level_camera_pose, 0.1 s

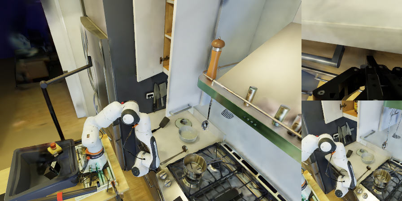R 40 1383 927, 43 66 61, 66 23 -71, 0. Camera 1290, 0 59 81, 100 0 0
R510846482543566561566523429000

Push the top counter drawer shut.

R512846484543566561565525428000
